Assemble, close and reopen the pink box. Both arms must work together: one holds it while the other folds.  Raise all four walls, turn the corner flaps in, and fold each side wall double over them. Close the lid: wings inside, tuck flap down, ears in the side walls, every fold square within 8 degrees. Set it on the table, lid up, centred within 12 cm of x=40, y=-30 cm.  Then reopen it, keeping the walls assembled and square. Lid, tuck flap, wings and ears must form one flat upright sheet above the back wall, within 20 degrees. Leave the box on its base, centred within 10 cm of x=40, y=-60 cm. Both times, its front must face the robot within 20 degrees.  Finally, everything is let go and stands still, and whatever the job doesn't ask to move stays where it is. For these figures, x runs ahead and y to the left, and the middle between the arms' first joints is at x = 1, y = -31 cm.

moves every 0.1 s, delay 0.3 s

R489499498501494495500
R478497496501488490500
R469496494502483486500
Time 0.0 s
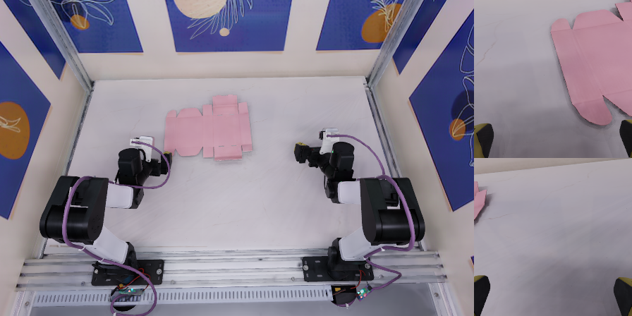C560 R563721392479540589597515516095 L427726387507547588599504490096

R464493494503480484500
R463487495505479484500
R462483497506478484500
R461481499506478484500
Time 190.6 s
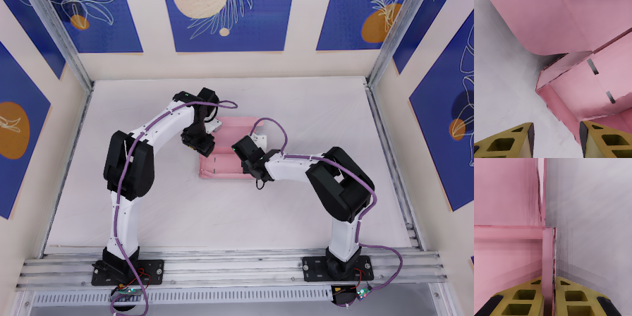C560 R516736383502580560600498500005 L468724384500600505585503448036

L503496494506472497495
L504497494506472497500
L504498493505472497500
L505498496505479498500
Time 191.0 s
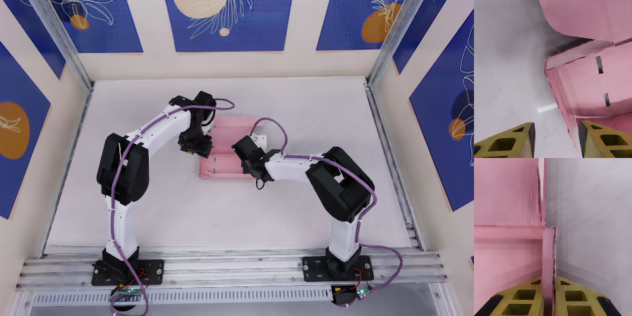C560 R516736383502580560600498500005 L466724381500600507596502471033

L505498499505487498500
L506508501504493499500
L505515501504496500500
L505518501503497500500
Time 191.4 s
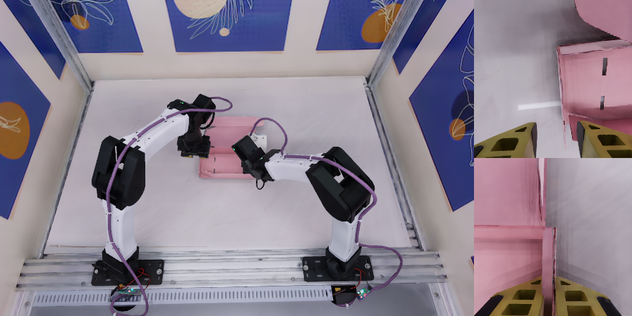C560 R516736383502580560600498500005 L466723379500600509600501494032

L506518502503498500500
L507517503503499500500
L506517502503499500500
L506518501
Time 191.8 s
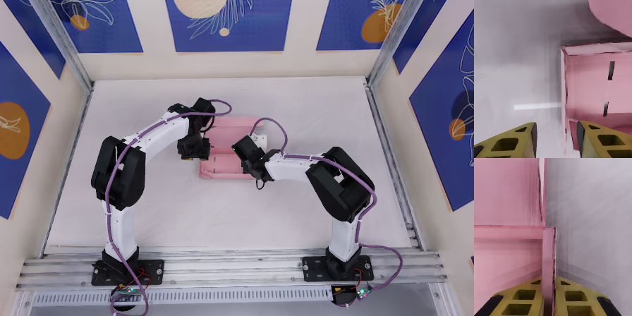C560 R516736383502580560600498500005 L466727379500600509600500498032

L505518500
L506517501
L506516500
L505515500501499501486
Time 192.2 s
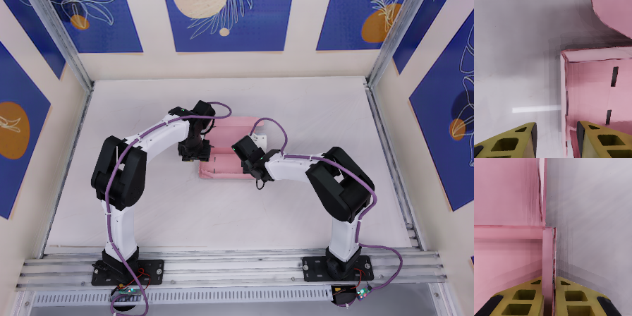C560 R516736383502580560600498500005 L466729379501599511600500498032

L504515499500499501486
L504515498500499502483
L503515498500499502489
L503514498500499502495
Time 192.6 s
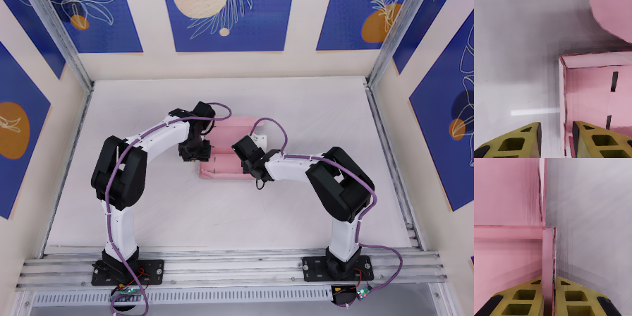C560 R516736383502580560600498500005 L466730380501599512600499498022

L503514498
L503513498
L503513498
L503512498
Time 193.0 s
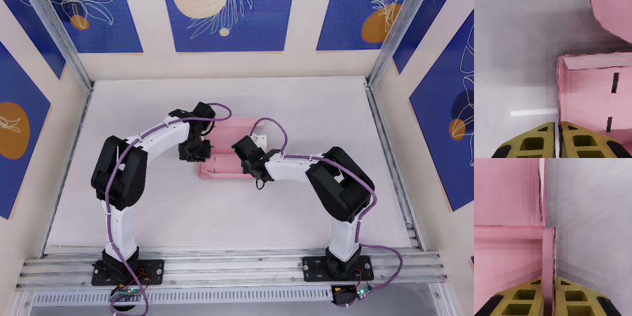C560 R516736383502580560600498500005 L466731380501599513600499498006

L502509499
L501505500
hold
hold
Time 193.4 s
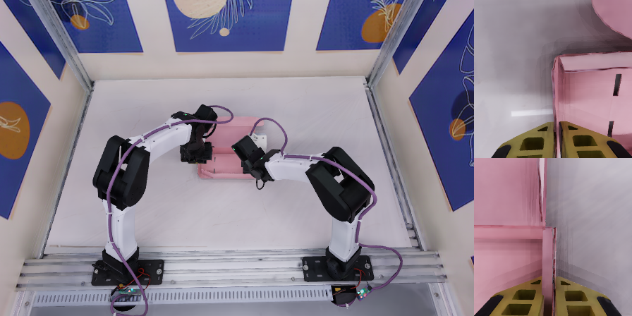C560 R516736383502580560600498500005 L467733379500599513600500498006

hold
hold
L500500499499500500495
L500500499499500500495
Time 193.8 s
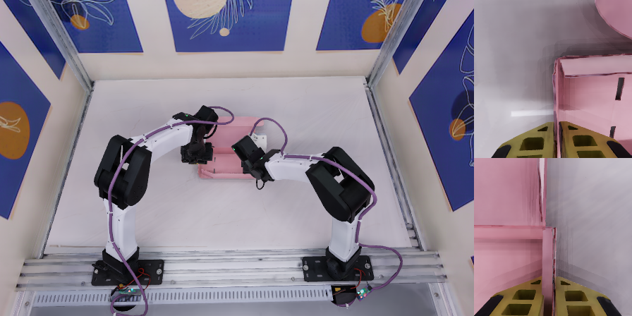C560 R516736383502580560600498500005 L467734379500599513600501499006

hold
hold
hold
L498500500500501492507
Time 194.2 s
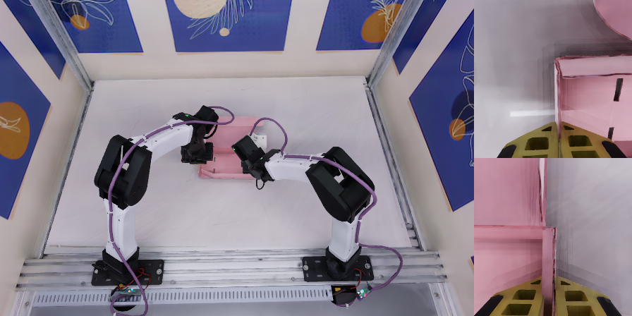C560 R516736383502580560600498500005 L467734380500599513600500500001

L497500500500501484500
L498500498499502477500
L497497499500502473500
L498498498499502472500
L498498499500501471500
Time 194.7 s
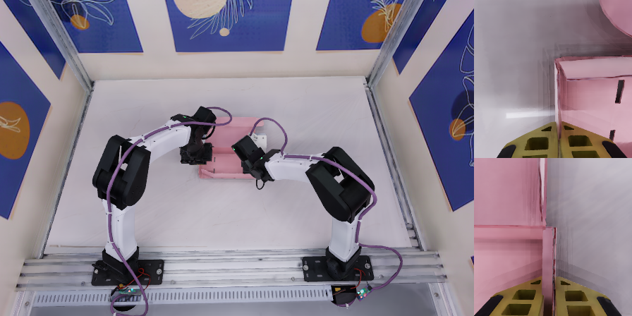C560 R516736383502580560600498500005 L467735380506599513600494500001

L498498499500501471500
L499499498500501471500
L499499499500501472500
L498499498500501472500
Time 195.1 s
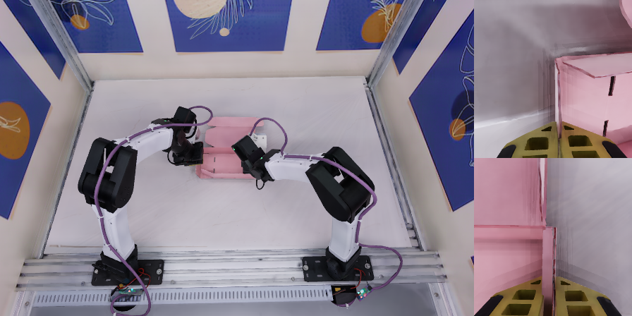C560 R516736383502580560600498500005 L466735380532594513595467500001

L498500497500501472500
L498501498500501472500
L499500499500501479500
L500499499500501486500
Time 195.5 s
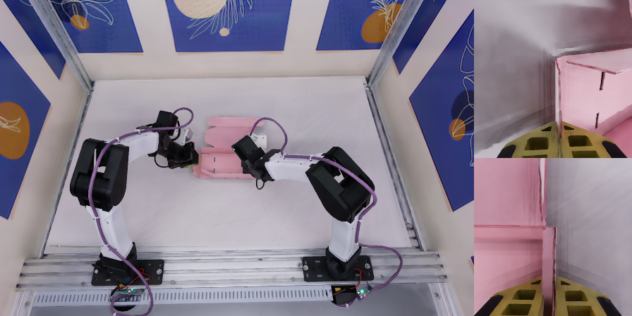C560 R516736383502580560600498500005 L465736379556582513583444500001

L500499499500501493500
L500499499500501495500
L500499499500501495500
L500499499500501495500
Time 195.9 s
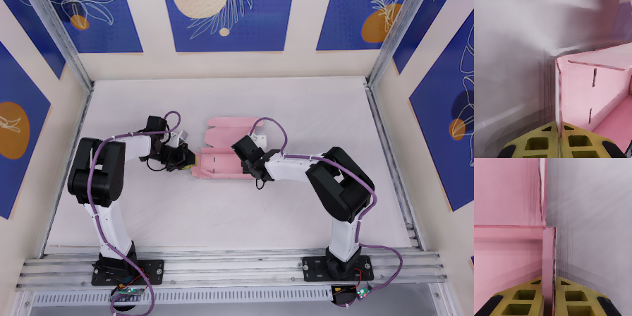C560 R516736383502580560600498500005 L465736379569571512572430501001

L501498499500500496500
L500498499
L500498499
L500498499
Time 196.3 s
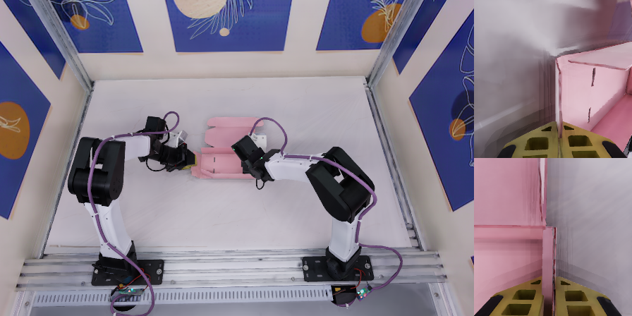C560 R516736383502580560600498500005 L465736379571569512570428501001

L501498499
hold
hold
hold
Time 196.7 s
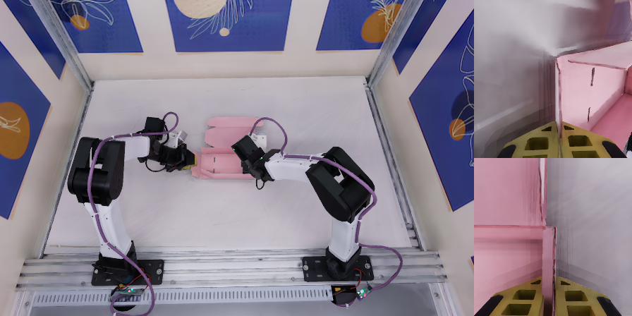C560 R516736383502580560600498500005 L465736379572568512569427500001

hold
L500499499500500500520
L500499499500500500520
L501498500500500500512
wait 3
L484485498
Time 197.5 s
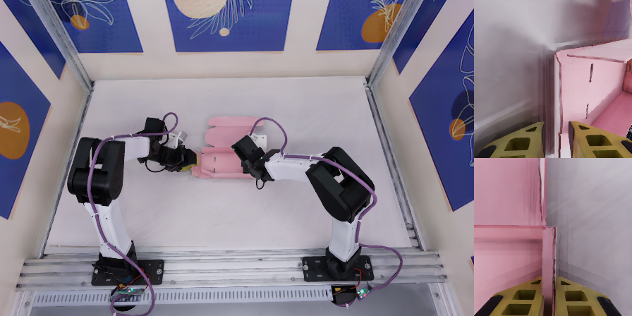C560 R516736383502580561600497500005 L465736379573567512568426500020

L468471496
L470471497
L482474502504501500500
L500479504506509505500
L507482505507514509500
L509480510509518513506
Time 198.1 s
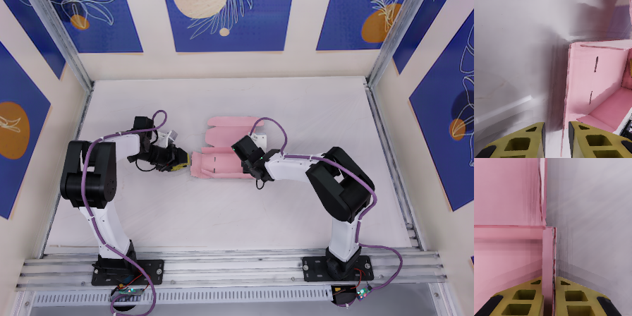C560 R516736383502580561600497500005 L457732378572569513569427505020

L508484508509519516506
L506491504507519518507
L504496502505519519500
L503499502504519520505
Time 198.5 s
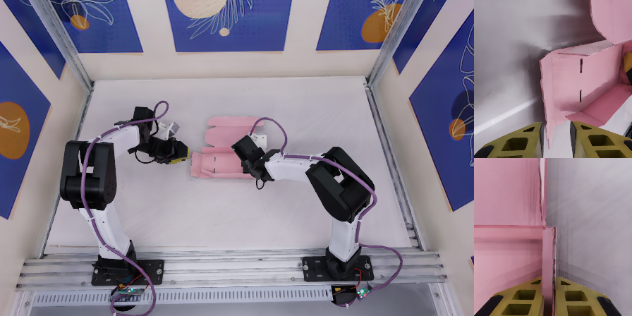C560 R516736383502580561600497500005 L458726381568573511574433492024

L502498503504519520500
L502496503504519520505
L502496503505519520500
L503501503504519520500
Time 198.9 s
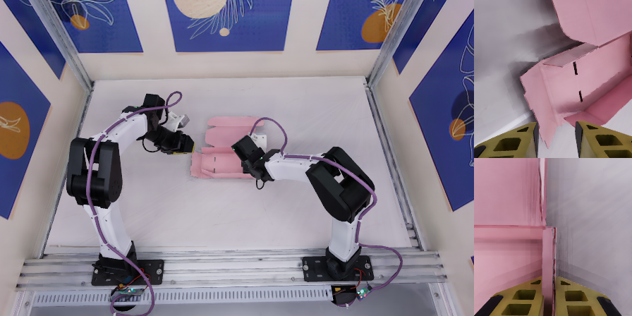C560 R516736383502580561600497500005 L460722384556582507581447474030

L504505503504518520500
L505508504504518521500
L505509504505518521500
L505507506506519521500
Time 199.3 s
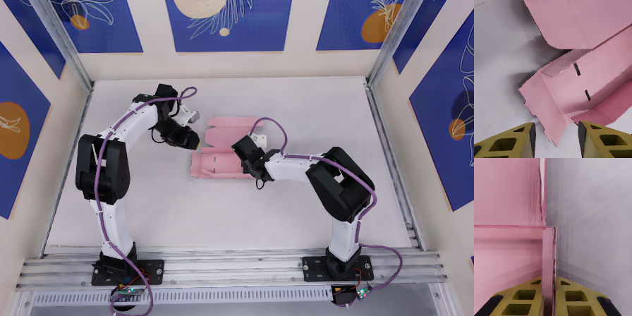C560 R516736383502580560600497500005 L463720386542591504583464457034

L504507507506519520500
L501505506504514516500
L500505505504512515500
L500505505503511514500
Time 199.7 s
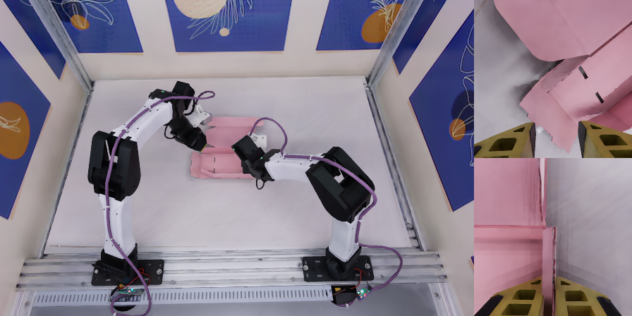C560 R516736383502580560600498500005 L466721388526596504579481442034

L502504506504512514500
L504505507504513514500
L503505506504513515500
L503504507504513515500
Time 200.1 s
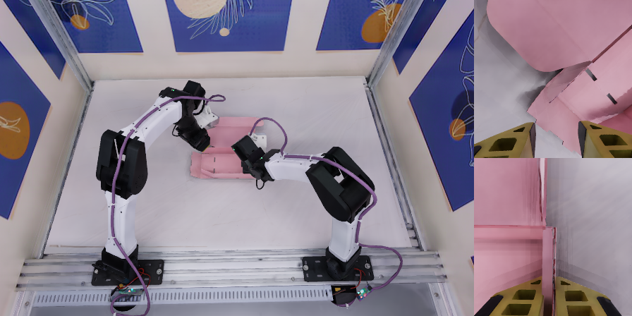C560 R516736383502580560600498500005 L468722389515599506574493433034

L501504505503510512500
L499503503501507509500
L497502502500504507500
L497502502500503505500
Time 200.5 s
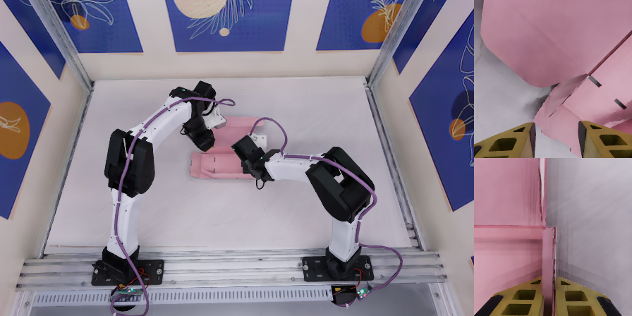C560 R516736383502580560600498500005 L470723391506599509566503425034

L498502502500503504500
L499503501500503504500
L500502501500502503500
hold
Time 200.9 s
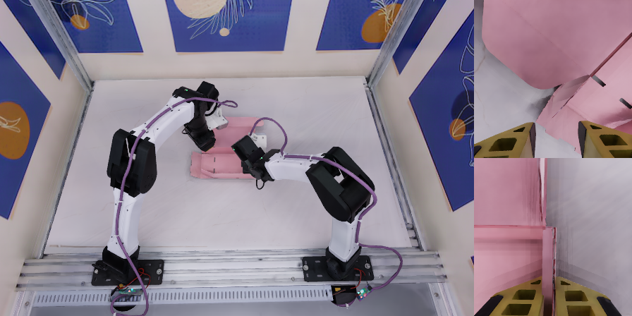C560 R516736383502580560600498500005 L470723391503599510564506423034

hold
hold
hold
hold
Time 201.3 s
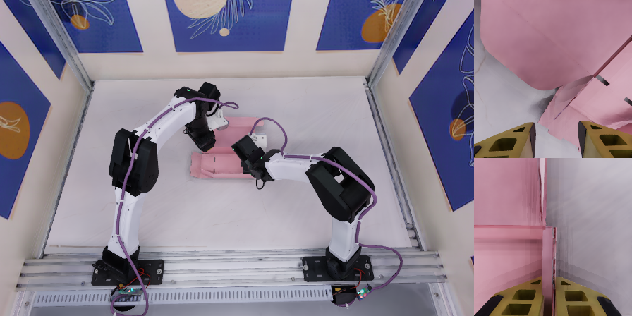C560 R516736383502580560600498500005 L470724392500600510562507422034

hold
L500508500
L501514500502500500500
L501514500
L501518500
L502514504503499498500
L502515504503499498500
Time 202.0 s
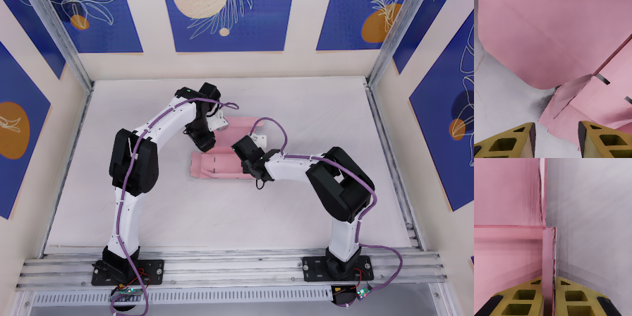C560 R516736383502580560600498500005 L469725391499600509562507422034

L501512504
L502511504502499498500
L502511504
L501514503
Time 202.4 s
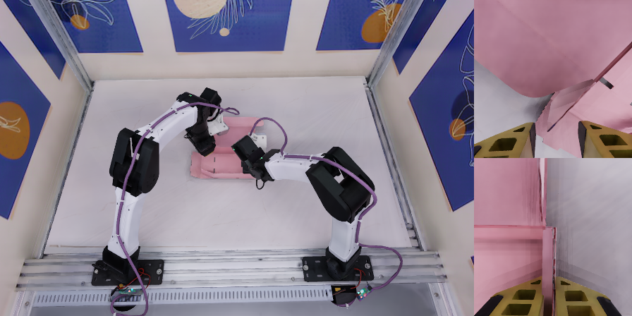C560 R516736383502580560600498500005 L469729390499600508561507421034

L500517502
L500516501
L500513501
L501510502
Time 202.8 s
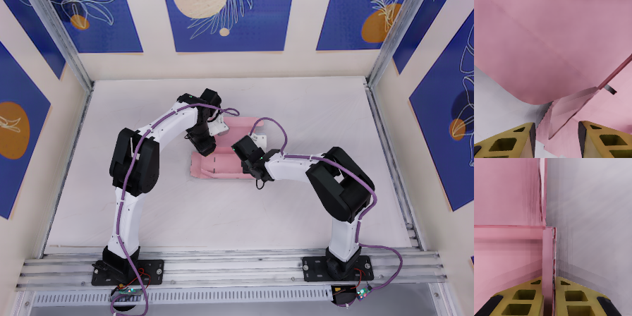C560 R516736383502580560600498500005 L469730391499600510561508421034

L501508502
L500508502
L500508501
L500506501
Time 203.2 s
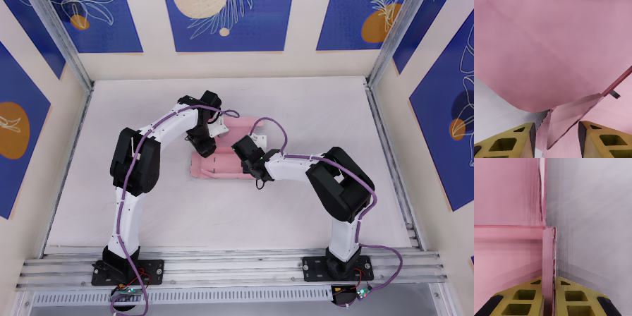C560 R516736383502580560600498500005 L469732391499600510561508421034

L500503502
L500501502
hold
hold
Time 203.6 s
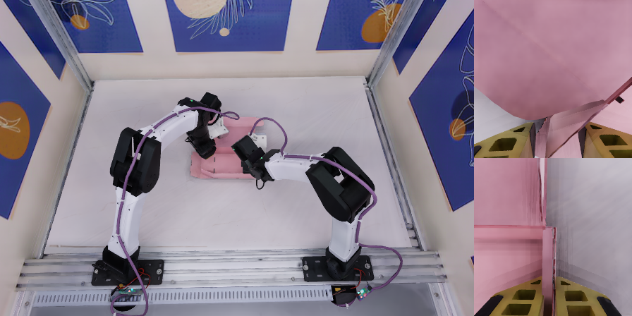C560 R516736383502580560600498500005 L469733391499600510561508421034

hold
hold
L505499490500493500500
L508498483500487499500
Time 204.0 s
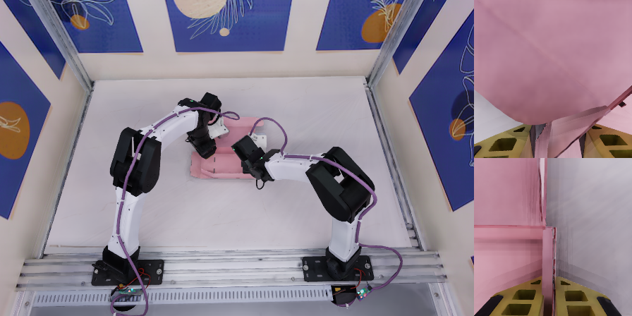C560 R516736383502580560600498500005 L470734391500599511561509421034

L508497484500487499500
L512489490503484497500
L513483496505481496500
L513482496505477495500
L515482496505476495500
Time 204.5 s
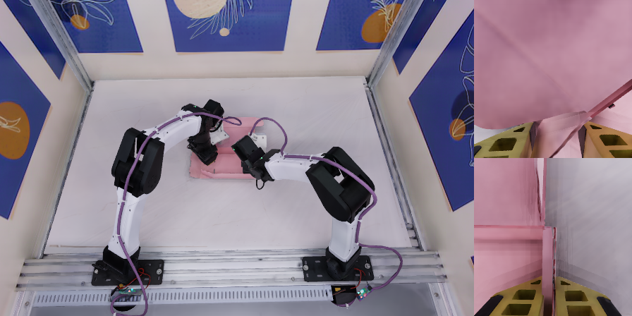C560 R516736383502580560600498500005 L470738386498600506568506427034

L515482497504474495495
L515482499504474495495
L512481501504479495494
L512481504505479495494
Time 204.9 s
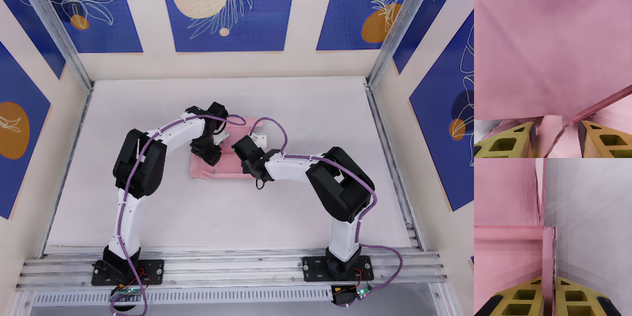C560 R516736383502580560600498500005 L473738384498600507582506442033

L513481506505478495494
L513481506505481496500
L512481507505481495494
L509483507504479496495
